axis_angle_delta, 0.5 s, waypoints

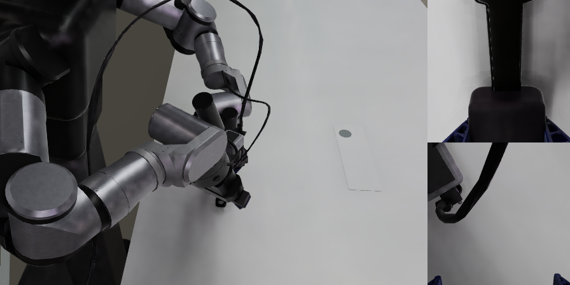R 345 -165 178, 23 41 -88, 87 -49 -1, 77. L 336 49 35, -1 14 -99, -100 0 1, 48. Camera 355 -794 884, -4 76 -65, 100 5 0

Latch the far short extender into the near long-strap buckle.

right position: -0.1 0.0 -0.1; rotation: -0.61 0.79 -0.03 0.2; gripper: 7.8
left position: 0.3 0.3 -1.3; rotation: 0.92 -0.34 0.18 0.9; gripper: 0.4
